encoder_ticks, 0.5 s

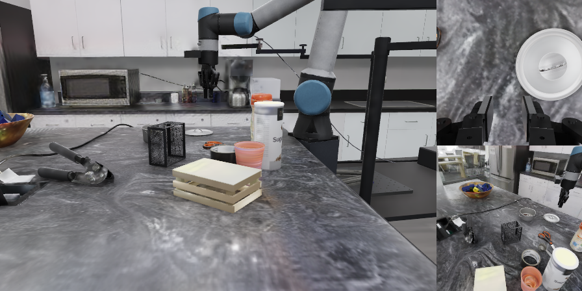R joints -224 -100 126 -117 -90 -48, 369 -169 169, 1 0 -100, 8 -100 1, 26. Camera 860 991 276, -40 -88 -24, -91 42 0
-499,915,3479,720,1024,1498,26

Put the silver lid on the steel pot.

-546,1019,3479,623,1023,1283,26
